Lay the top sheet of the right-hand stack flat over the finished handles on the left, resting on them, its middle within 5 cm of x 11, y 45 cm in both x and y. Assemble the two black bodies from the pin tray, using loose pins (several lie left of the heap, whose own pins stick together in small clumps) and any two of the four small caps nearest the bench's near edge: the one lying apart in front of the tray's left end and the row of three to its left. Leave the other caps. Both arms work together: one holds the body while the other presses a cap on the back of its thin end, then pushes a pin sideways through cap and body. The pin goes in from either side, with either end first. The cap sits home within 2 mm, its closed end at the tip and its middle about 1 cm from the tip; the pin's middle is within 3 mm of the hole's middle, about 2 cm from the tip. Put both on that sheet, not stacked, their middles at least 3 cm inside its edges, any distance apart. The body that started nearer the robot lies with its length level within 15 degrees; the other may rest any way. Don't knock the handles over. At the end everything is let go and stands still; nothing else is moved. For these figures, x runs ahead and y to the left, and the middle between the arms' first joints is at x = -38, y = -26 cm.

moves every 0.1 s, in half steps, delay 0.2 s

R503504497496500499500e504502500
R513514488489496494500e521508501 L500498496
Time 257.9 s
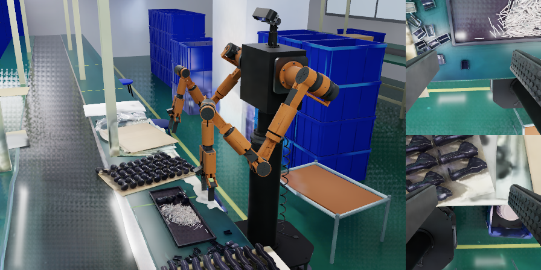C521 R454696784476597490467502594073e504678824 L505692593501600502469498595073e555664605

R524528475480494486500e537516499 L500498496
R535536464468494482500e554522499 L501498496
R544540457459494478500e572524502 L501498496
R549538454450498475500e587526501
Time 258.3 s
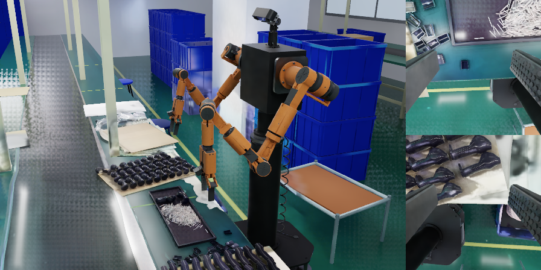C521 R458700778486596474464519591073e512680824 L505692593501600502469498595073e555665605

R545528461443508476500e600524501
R537518476435518480500e614518504
R525510501434528483500e621512507
R511504534435540486500e623504508
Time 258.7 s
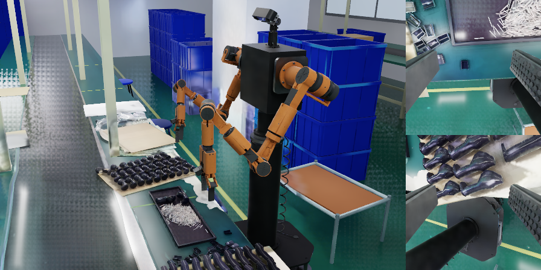C521 R466706770499581441471556577073e528685824 L505692593501600502469498595073e555665605

R497504576442554489500e626494511
R490506618449564494500e624486511
R496516659459568495500e619478513
R507518686469570497500e608472513
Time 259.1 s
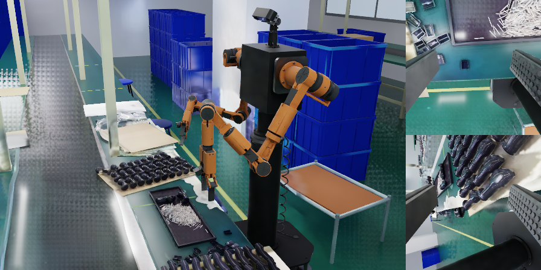C521 R467707779479545413498588547073e554685825 L505692593501600502469498595073e555665605

R517518699479570499500e596468511
R535522697488564498500e586468509
R542514678494554500500e567470508
R540508637498540499500e548476508
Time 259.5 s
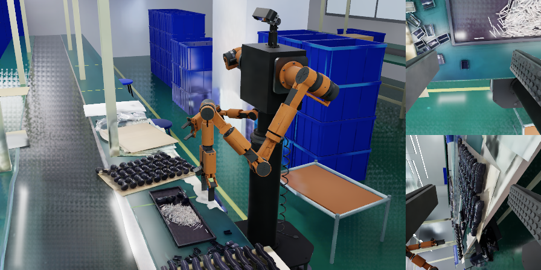C521 R469711823433526431518597519073e577679827 L505692593501600502469498595073e555665605

R527504581502522501500e528486506
R512500530502508501500e511494504
R503498510
R500498504
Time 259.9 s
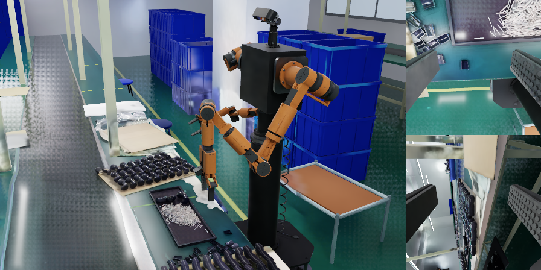C521 R475712842421525445521597514073e585676828 L505692593501600502469498595073e555665605

R500498504
R500498504
hold
R497504503e493502506
R487518501496498505500e478510509
R474530495491496512500e455518511
R461536490488496515500e440522512
R454536485487498517500e432522511
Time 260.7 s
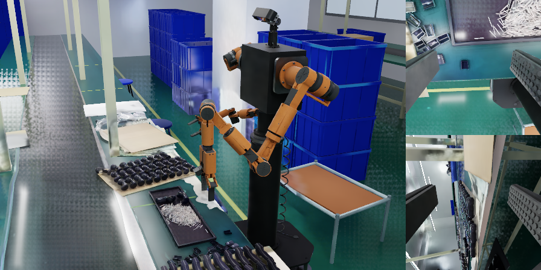C521 R473716842420521444517598512073e580677829 L505692593501600502469498595073e555665605

R454532480487498518500e430520510
R455524479487498517500e434516511
R462514481491500514500e448510508
R477506487495500509500e469506503
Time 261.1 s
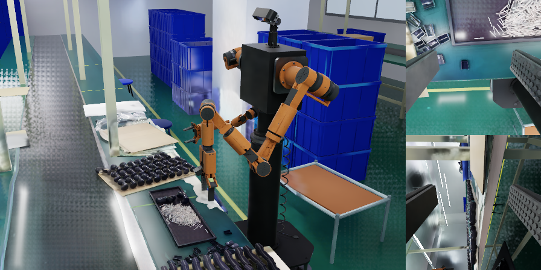C521 R463724838420505441504600503073e568681831 L505692593501600502469498595073e555665605

R491502495e487502501
hold
hold
hold
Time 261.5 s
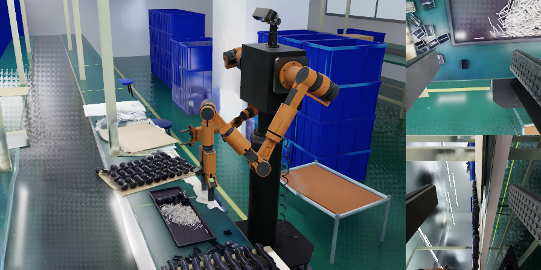C521 R460724836419500441500600500073e562682832 L505692593501600502469498595073e555665605

hold
R498502499500500500460
R495502496500500500460
R495502496500500500460
R495504496500500500475
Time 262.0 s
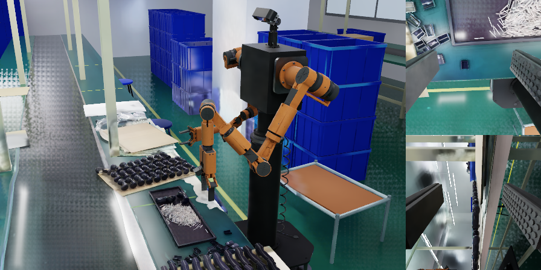C521 R460724836419500441500600500043e562683832 L505692593501600502469498595073e555665605

R495504496500500500494
R497504497
R496504499
R496504499
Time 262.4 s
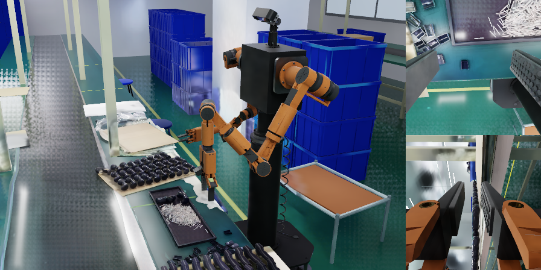C521 R459725835419500441500600500018e561683832 L505692593501600502469498595073e555665605

R497502497
R497502497
R497504497
R496504499
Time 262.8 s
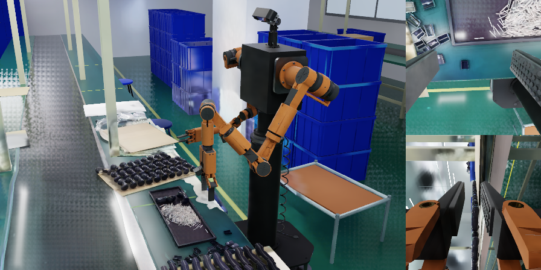C521 R459725835419500441500600500018e561683831 L505692593501600502469498595073e555665605

R496504499
R497502497
R497502497
R497504497
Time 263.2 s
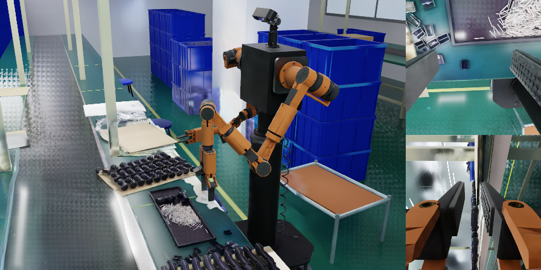C521 R458726834419500441500600500018e560683831 L505692593501600502469498595073e555665605

R496502499
R498502499500500500482
R500502500500500500482
R500500500500500500492
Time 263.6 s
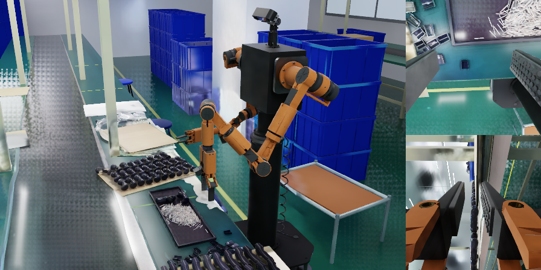C521 R457726834419500441500600500008e560683831 L505692593501600502469498595073e555665605

hold
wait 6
R509468504
R519434507
R523426507
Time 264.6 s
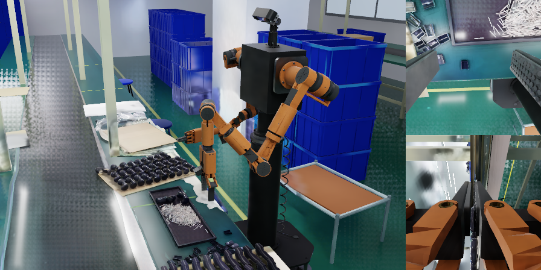C521 R457724834420500441501600499003e562683830 L505692593501600502469498595073e555665605

R523426507
R523426507
R522426508
R513458505
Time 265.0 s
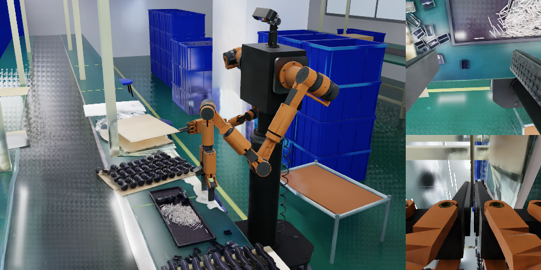C521 R462707836420500441501600499003e570682827 L505692593501600502469498595073e555665605

R504492501
hold
hold
R503500493e506498496
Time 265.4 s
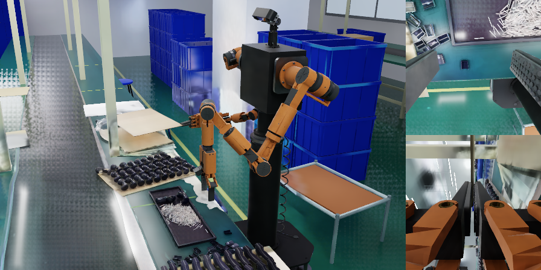C521 R464702837420501440501600500003e574681826 L505692593501600502469498595073e555665605

R512506475504500501498e523494490
R524516449506498502498e543488482
R533520425506496502498e562480477
R545520404507496505498e578470470
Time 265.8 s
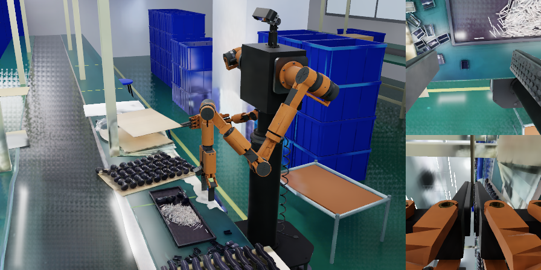C521 R466703831420501440499600502003e579679823 L505692593501600502469498595073e555665605

R556516385505496504498e591458464
R563508374e597448460
R570498366499502502498e600436456
R574488366496504500498e598428456
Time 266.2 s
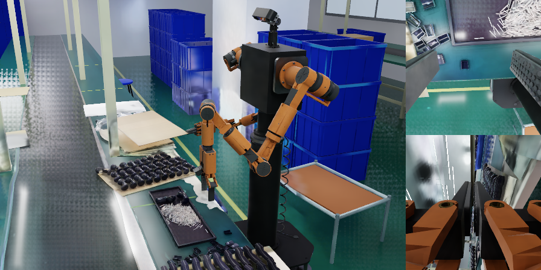C521 R477706807421501438496600506003e596671816 L505692593501600502469498595073e555665605

R572480371491506496498e590422455
R564472381491510495498e580420458
R557466393489512494498e569420460
R547466411489510494498e554428465
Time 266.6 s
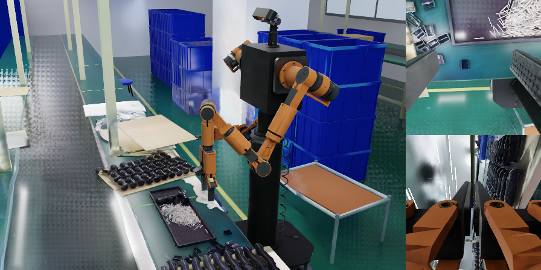C521 R490703782419499441496600504003e613658808 L505692593501600502469498595073e555665605

R537470431492510493498e541440471
R525476450492508493498e530452477
R516486470496504494498e518472487
R506494489e506490496
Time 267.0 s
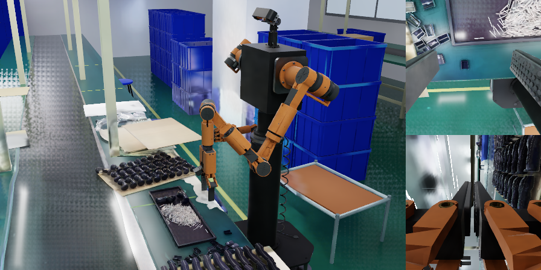C521 R499696765414499448500600497003e624644802 L505692593501600502469498595073e555665605

hold
hold
hold
hold
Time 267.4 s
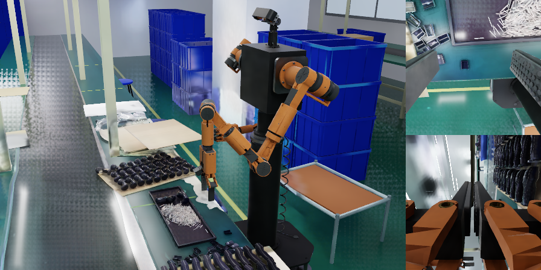C521 R500694762414500449502600496003e626641800 L505692593501600502469498595073e555665605

L496502505502502501500e500500500
L485510518503508503500e501502503
L469518537509516505500e500504504
L456526560514522508500e499504508
L445532584518526509500e500506511
L440536608524532511500e500506513
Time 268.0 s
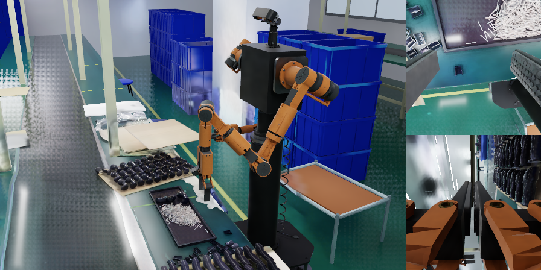C521 R500694762414500449502600496003e626641800 L498695600497600508479492597073e555665605

L439536633529536513500e501508515
L443534656535534515500e503510516
L452530678541532516500e504512519
L461520693546530513500e503510520
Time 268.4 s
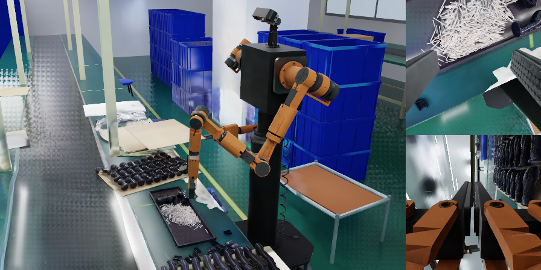C521 R500694762414500449502600496003e626641800 L485703629492595530506470595073e555667608

L475508702551528511500e500510522
L485492704554522510500e502510522
L494480703555516508500e504510523
L497468694556508504500e503512525
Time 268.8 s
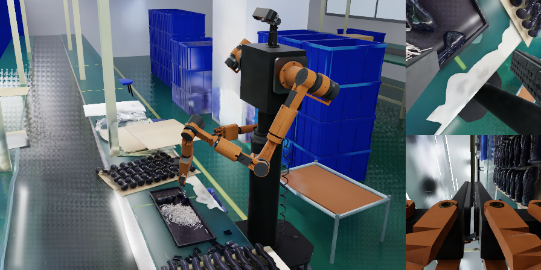C521 R500694762414500449502600496003e626641800 L479705666493579561526443578073e556669612

L499460679556502500500e503510525
L495454661553496496500e503510525
L491456638548490491500e503510525
L481460617545484489500e504510523
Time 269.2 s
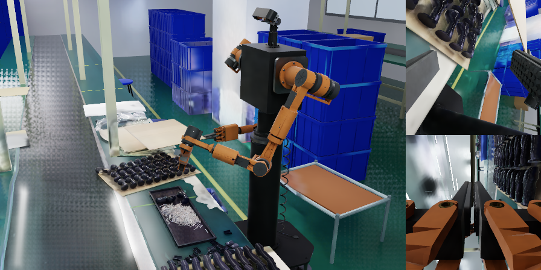C521 R500694762414500449502600496003e626641800 L478697711495543590531415542073e557671618

L478466598540480485500e507510522
L470480579532478482500e505508521
L470494563528478483500e503506520
L468502550522478482500e504506519
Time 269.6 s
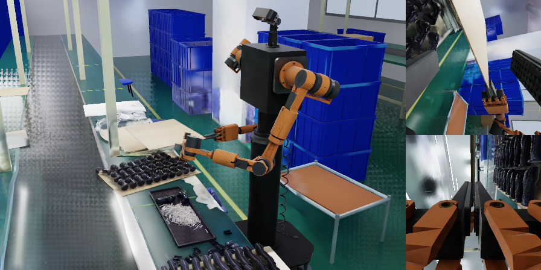C521 R500694762414500449502600496003e626641800 L474690731486518597519404521073e558673622

L469510537517480483500e504506517
L475516527512482485500e503504514
L480518518507484488500e505504508
L485516511505490491500e503502508
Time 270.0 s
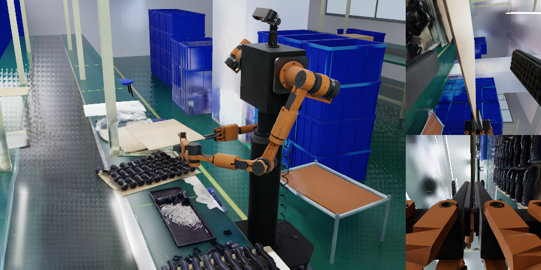C521 R500694762414500449502600496003e626641800 L467692742470506595503400507073e558674626

L492510505504494495500e500500506
L497502503e502500501
hold
hold
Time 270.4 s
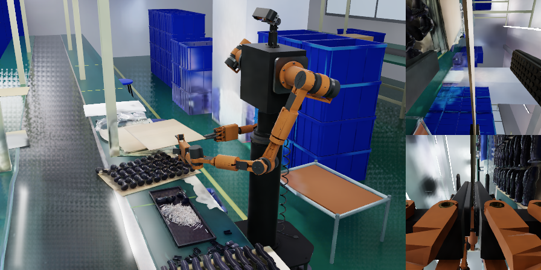C521 R500694762414500449502600496003e626641800 L465694744465504594498400504073e559675628

hold
hold
L500500500500500500460
L500500500500500500460
L500500500500500500460
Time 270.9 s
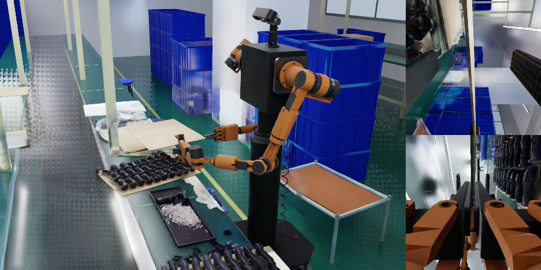C521 R500694762414500449502600496003e626641800 L465694744465504594498400504063e559675628

L500500500500500500460
L500500500500500500475
L500500500500500500490
hold
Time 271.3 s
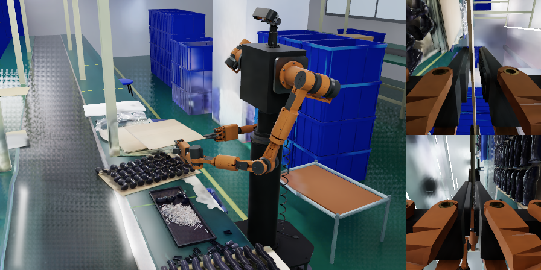C521 R500694762414499449501600496003e626641800 L465694744465504594497400503003e559675628

hold
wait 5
R500500500500500500529
R500500500500500500529
R500500500500500500523
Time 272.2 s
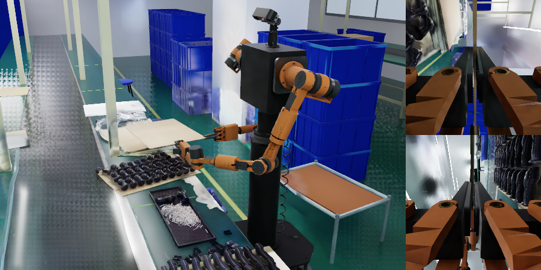C521 R500694762414500449502600496005e626641800 L465694744465504594498400504002e559675628

R500500500500500500506
hold
hold
hold
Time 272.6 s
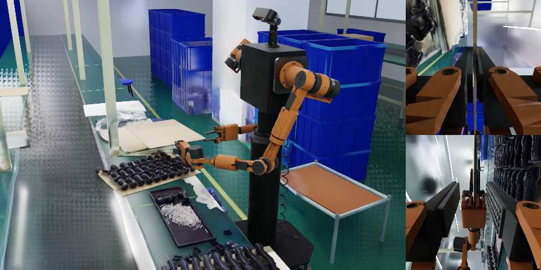C521 R500694762414500449502600496030e627640801 L465695744465504594499400504002e559675628

R511500506
R521500512
R523502513e509490538
R523502513e509490544
R521500512
R517500511
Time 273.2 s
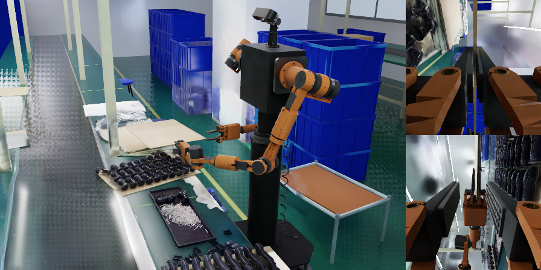C521 R504694765414499449501600497030e628638804 L465695744465504594499400504002e559675628

R515500510
R516500508e505492521
R514500508e505494521
R512502507
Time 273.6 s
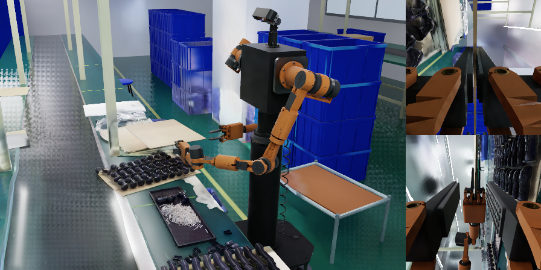C521 R508693767414499450501600496030e629636807 L465695744465504594499400504002e559675628

R511500506
R511498506
R509498505
R507498505
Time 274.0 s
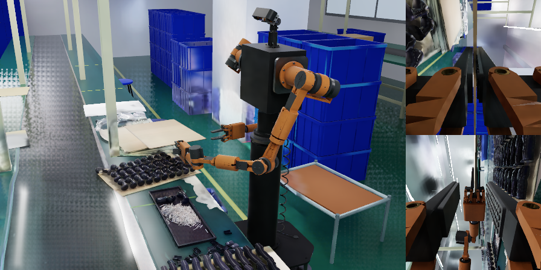C521 R510694768414499450501600496030e630635809 L465695744465504594499400504002e559675628

R507500505
R507500505
R507498503
R506498502
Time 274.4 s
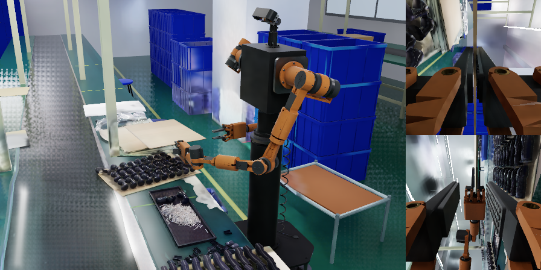C521 R512693769414499450501600496030e631633810 L465695744465504594499400504002e559675628

R505500504
R503500503
R504498501
R506498502
